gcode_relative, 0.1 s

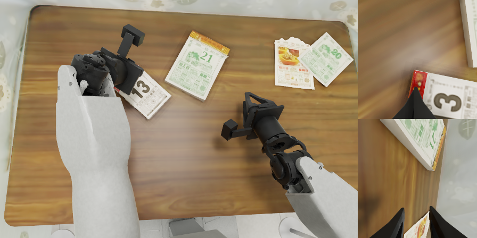R 438 -148 70, 85 8 -52, 52 1 86, 29. L 553 147 54, 44 -34 -83, -61 -79 0, 0. Camera 279 123 634, 21 -14 -97, -12 -99 12

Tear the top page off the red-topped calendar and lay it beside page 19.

T1 G91 G1 X-2.2 Y13.6 Z0.4 A0.0 B-0.8 C1.3 S30.4
